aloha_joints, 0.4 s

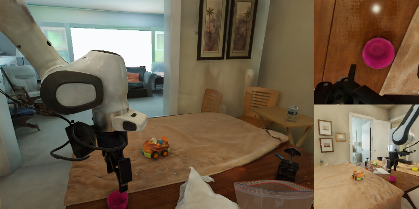R joints 4 -3 -15 -154 0 152 -3, 409 -75 85, 1 1 -100, 12 99 1, 88. Camera 226 -455 420, 63 73 -27, 75 -66 0
[0.070, -0.046, -0.261, -2.687, -0.006, 2.650, -0.054, 1.00]

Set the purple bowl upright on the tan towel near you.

[0.057, -0.125, -0.260, -2.679, -0.071, 2.553, 0.005, 1.00]
